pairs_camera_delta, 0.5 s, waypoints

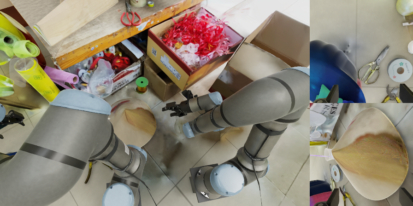R 70 59 965, -79 26 55, 61 42 68, 87. L -647 127 723, -6 49 87, 73 -57 37, 88. Camera 1096, 7 -48 -87

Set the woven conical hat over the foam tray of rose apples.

R: position x=+5 y=-5 z=-11 rotation rx=+0.0 ry=+0.5 rz=-0.2 grip=+1 | L: position x=+0 y=+0 z=+0
